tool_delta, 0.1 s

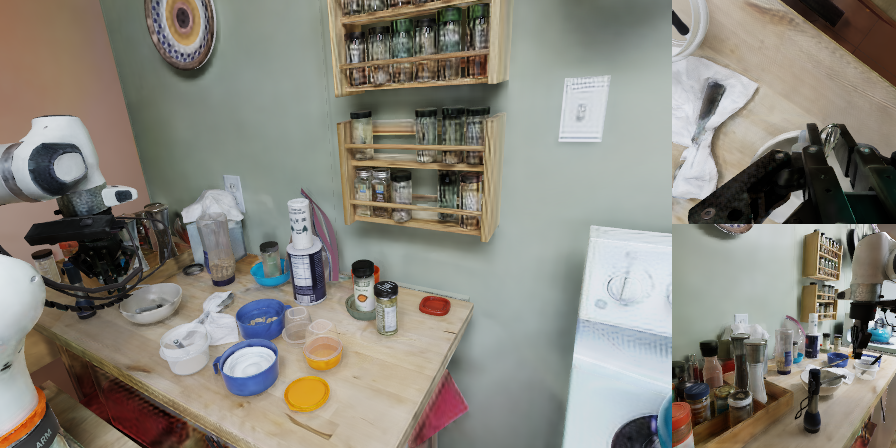R -490 373 733, 2 100 3, -100 2 -3, 13. Camera 516, -3 35 94, 100 8 0

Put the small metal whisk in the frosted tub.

R526466449500516494487
